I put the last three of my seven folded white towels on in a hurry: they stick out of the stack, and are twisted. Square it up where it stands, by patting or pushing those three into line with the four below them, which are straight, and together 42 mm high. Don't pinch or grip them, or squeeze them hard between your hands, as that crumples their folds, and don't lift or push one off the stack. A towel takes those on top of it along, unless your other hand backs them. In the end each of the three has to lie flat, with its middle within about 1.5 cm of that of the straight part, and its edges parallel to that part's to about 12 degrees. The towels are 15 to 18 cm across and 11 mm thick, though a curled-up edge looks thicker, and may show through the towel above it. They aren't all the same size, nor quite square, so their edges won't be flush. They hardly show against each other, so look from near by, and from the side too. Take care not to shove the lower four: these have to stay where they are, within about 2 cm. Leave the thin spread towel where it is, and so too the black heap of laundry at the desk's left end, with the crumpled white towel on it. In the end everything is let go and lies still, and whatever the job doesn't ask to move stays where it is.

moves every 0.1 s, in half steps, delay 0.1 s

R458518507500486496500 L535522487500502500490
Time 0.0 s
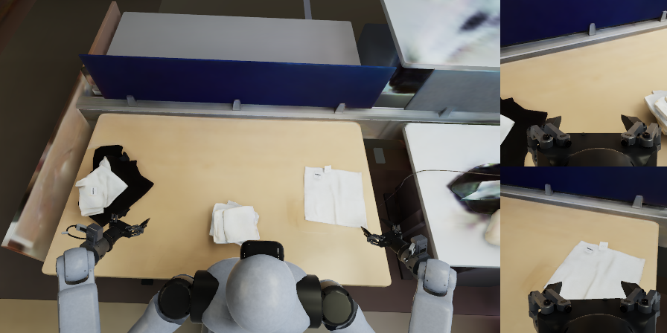C560 R620776342474559576595500533090e611747203 L396776351533557575592500460090e396744207

R417538514497470490500 L569544477500506500490
R391550516495462490491e542452521 L592556469500508500483e537468461
R391550514495462490491e548446529 L592556469498508500489e533456464
R392552510495462490489 L594560463496508498483
R393550512497462490494 L592556467498506498488
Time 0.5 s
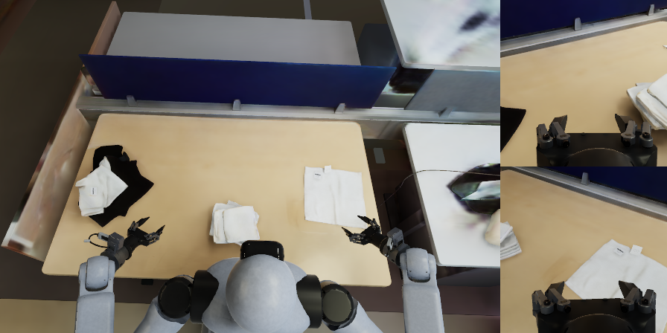C560 R600785346460563567583493556082e619741208 L413787345535557574590501456071e403740201

R393550514497464490492 L594556467498506498483
R393550512495464490494 L596556469500508498488e523476480
R393548512495462490491e565464594 L594556467500508498483e519474485
R395548512497462488494e564462610 L594556465498508498488
R394550510495462488492 L594554467498506496483
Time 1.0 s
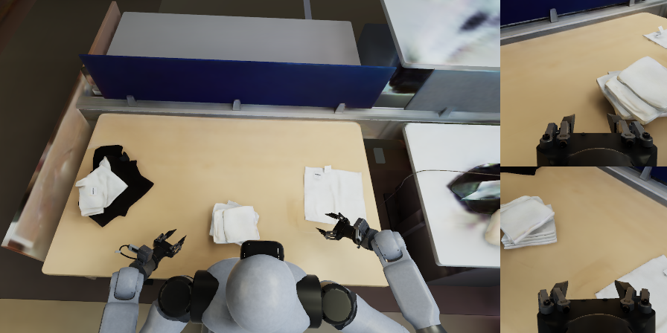C560 R574796350448569551560487579071e633734228 L434801338539557572587502451047e409736196

R394550508495462490494 L596554467498506496488
R397548511497462490492 L594554467498506496483
R401550511497464488494 L596552467498508496488
R399550511495464488492 L594552467498508496483
R399552511495464488494 L594550469500506496488
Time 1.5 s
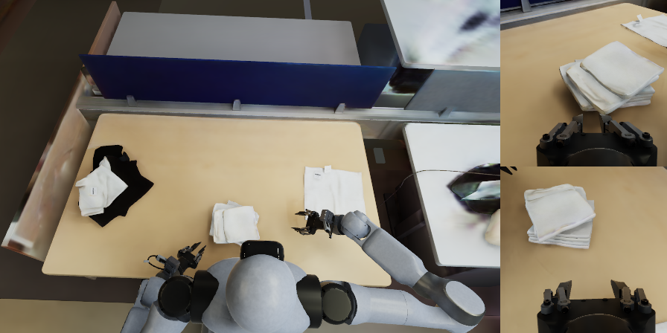C560 R547808354441575530529485594060e643725265 L456815330543558569584501446023e411736195

R403552513495464488492 L594552469500506498486
R403550511495464488494 L594554467498506496492
R445530510498478494500 L559532480
R482510507500494498500 L522512492
R504504504
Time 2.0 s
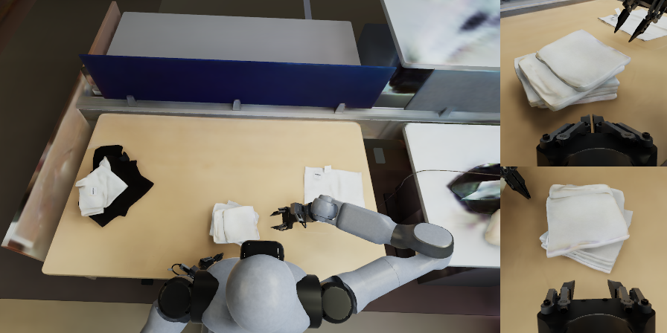C560 R527817357442580513503486599052e637719302 L474826324547558567582499443004e411743197

hold
hold
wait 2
R477504494502496494500 L503504512
R453506491503492490500 L508508524
R441502486503490490500 L512506529502500502500
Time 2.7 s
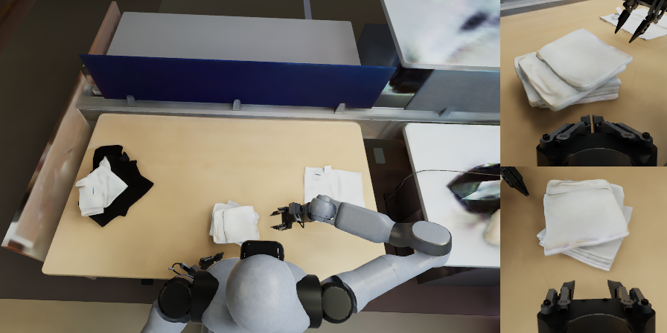C560 R525818357445582513502485599051e635719305 L474826325547558566582499443004e411745197

R449502490501492490500 L512504527
R457500493502494494500 L514502523
R462500497502496496500 L510500523
R472500496e474484534 L502498526
R474498498e476480528 L496498526
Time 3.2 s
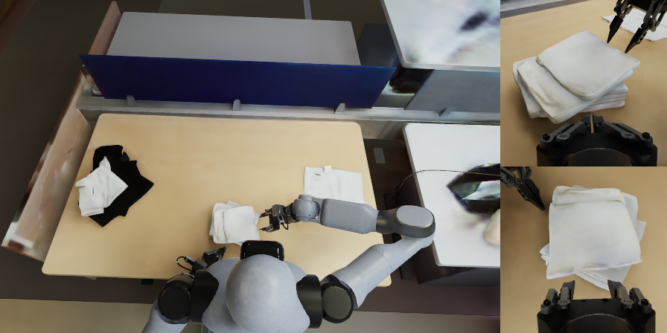C560 R514819355449586511496484599051e628718317 L477827331546558567582501443004e410755201

R482498501502502500500 L490498523500504500500
R482498501502506500500 L485496521
R480498497500510500500 L483496519500508502500
R478498496500512500500e479486522 L485496515500512502500
R478498496500512500500e478478524 L483498517500512502500
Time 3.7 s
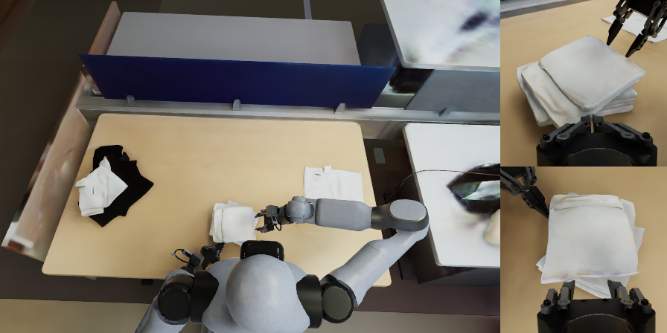C560 R509819355450586515502484599051e624716322 L475827336549559564579500439004e407760206

R482496497500512500500 L483498517500512502500
R484498497500512500500 L483496517500510502500
R482498497500510500500e477480522 L483496515500510502500
R480498495500508500500e470468526 L487496515498510502500
R484496501502508500500 L485498515498510502500
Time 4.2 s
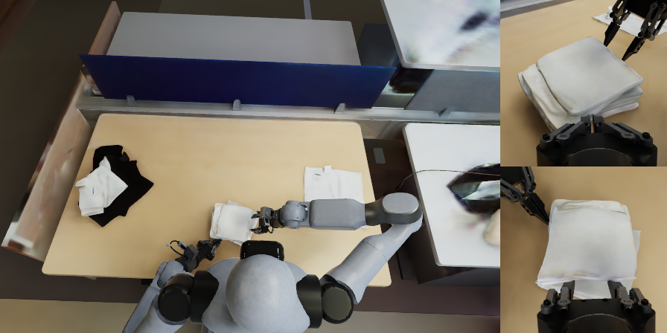C560 R504818355452586520513485598051e619713327 L472826339555560558573500432004e400762213

R486498499500510500500 L487496515500510502500
R484498497500508500500e471476520 L487498515500510502500e464494533
R488498497e475472516 L491496511e476492522
L494498504
hold
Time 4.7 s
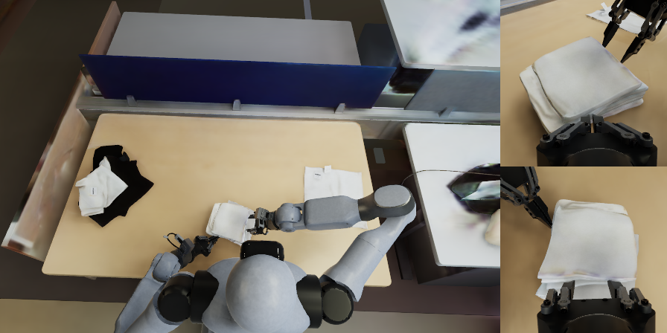C560 R501818354454586523519484597051e614709332 L469826342558561554568500427004e393762219

hold
hold
hold
hold
hold
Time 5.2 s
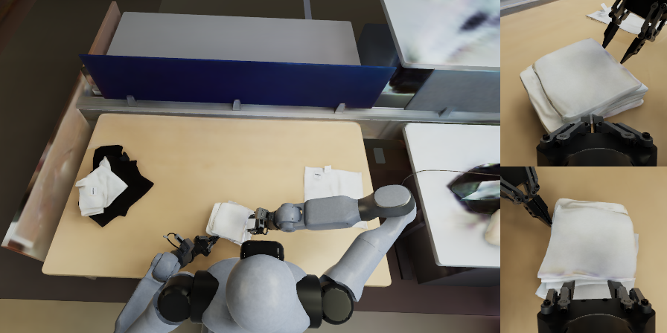C560 R501818354454586523519484597051e614709332 L469826342558561554568500427004e393762219

hold
hold
hold
hold
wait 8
R506500500500506500500 L491494483500506502500
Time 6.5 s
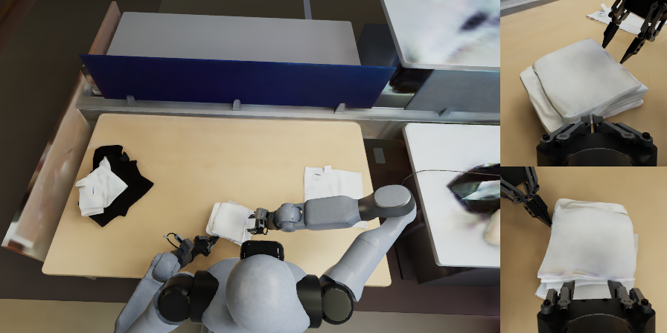C560 R501818354454586523519484597051e613709332 L469826342558561554568500427004e393761219

R512500497500512500500 L481488465498514502500
R515500491498514500500e496480498 L454476471495528508518
R513500489498514500500e488470501 L429464487491538515518
R516500493500514498500 L405472521494544523532
R515502491500514500500 L401486543494550525523
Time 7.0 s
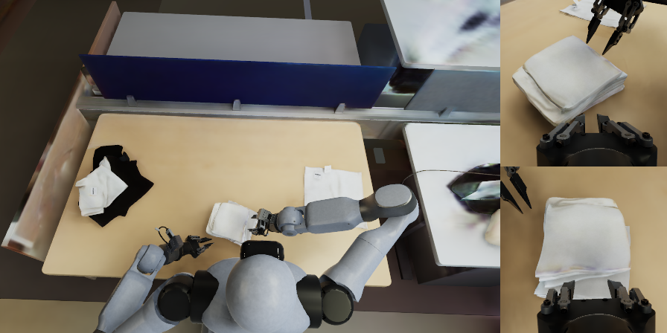C560 R504818354457585529530484594051e613706331 L460821336565567536549499413022e383750228

R513500491500514500500 L411498575496554526532
R513502489498514500500e490482503 L425506594496554528521
R505500492498506500500e482472505 L461526595498550526531
R504502496 L488542589500548522521
L505550564497536520518
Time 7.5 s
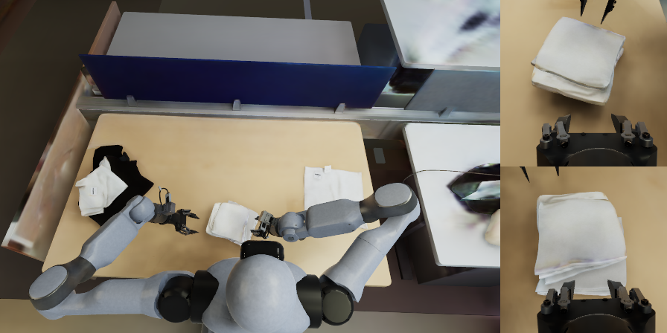C560 R507817353459585533539484591051e612703331 L447821355560580504503503400067e366726275

L510552551497524518508
Re488482505 L532538528499514512500
Re484480505 L547524519501510508500e533494568
L542510503500506504500e519502539
L532504498
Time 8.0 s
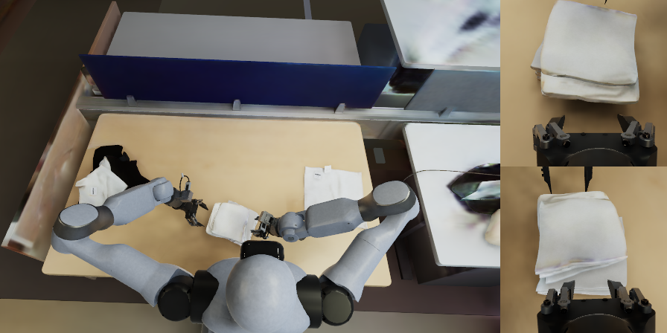C560 R507818353460585533539484591051e611701332 L454829365550586493485501401080e377706311

L524500498500502500500
L524500498
L522498504500508500500
Re488484503 L523498508500512500500
Re488484503 L521498515500514500500
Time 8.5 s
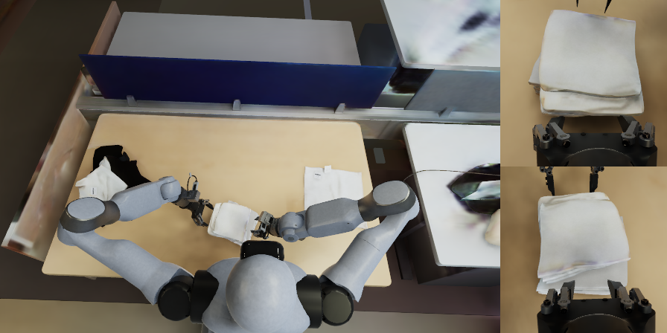C560 R507818353459585532539484591051e611701332 L460829365550586491480501402080e380705317

L521500515500516500500
L519500515500516500500
L517500515500516502500
L517500515500514502500
L517498513502512500500
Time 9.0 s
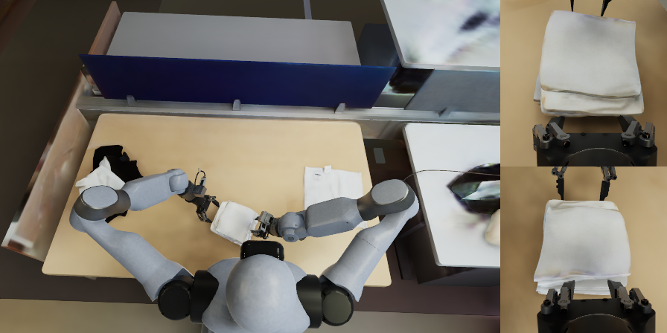C560 R507818353460586532539484591051e609699332 L465829368548586484467501406080e387704325

L515498511502510500500
L515500511500510500500
L509500507500508500500
L502500504
hold
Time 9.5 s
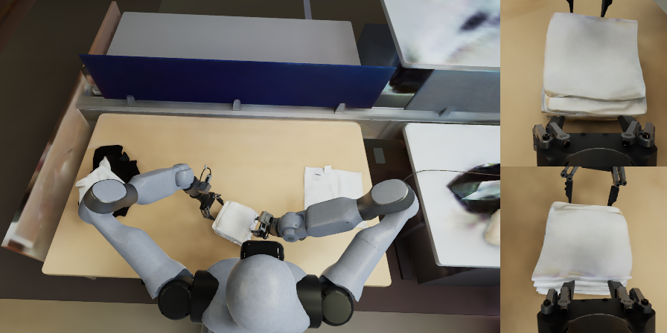C560 R507818353460586532539484591051e609699332 L469828370547586480459501409080e391704330

hold
hold
R516496495498498502505 L484498507
R529494488496498506505 L471496514498500498500
R553494484493496511517 L450488524495498492500
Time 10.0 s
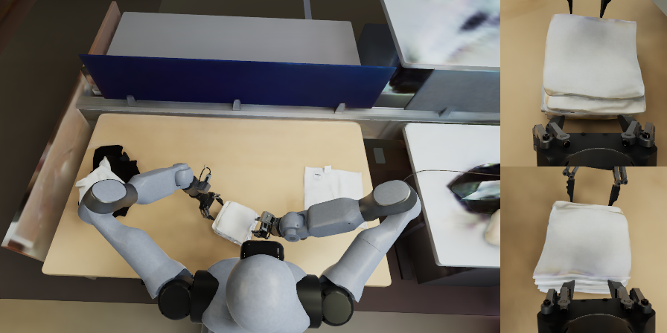C560 R508817352458585531538485591053e612699328 L467828371547586480459501409080e390704330

R567496477491492513515 L436482529493496488500
R593496479489492519531 L415472538493494482510
R607496476486490523524 L405464543490494477510
R576500495491498513516 L434480533495494486507
R531502508e521516464 L471498520e491512493
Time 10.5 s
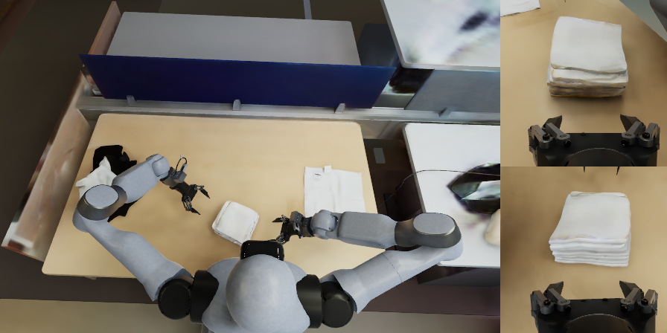C560 R527816346443580518530500595088e632700303 L451821377559576474460500408088e386708326

Re506510494
hold
hold
hold
hold
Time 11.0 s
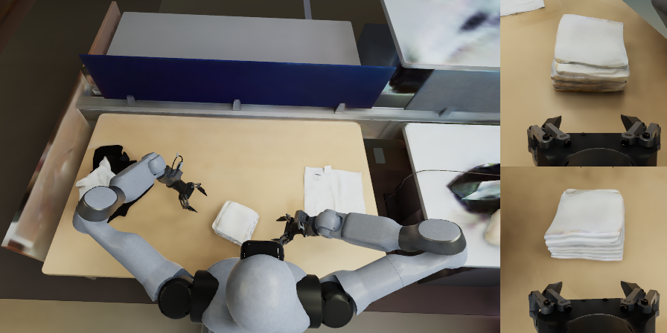C560 R529816346443580519531500595089e634701299 L449821378560576475461501408089e385710325

hold
hold
hold
hold
hold
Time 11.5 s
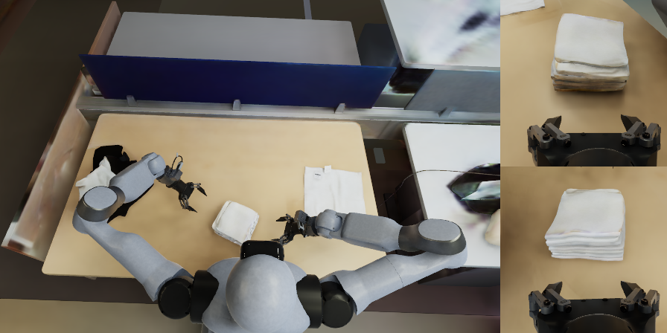C560 R529816346443580519531500595089e634701299 L449821378560576475461501408089e385710325

hold
hold
hold
hold
hold
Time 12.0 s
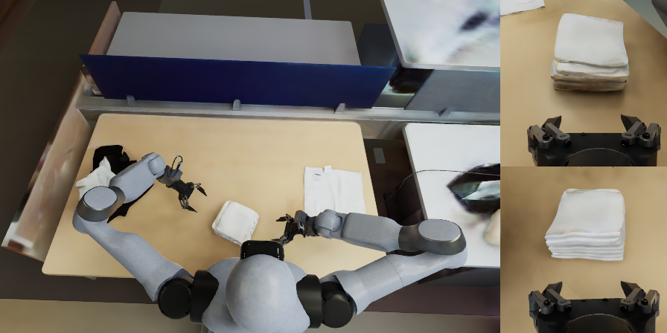C560 R529816346443580519531500595089e634701299 L449821378560576475461501408089e385710325

done
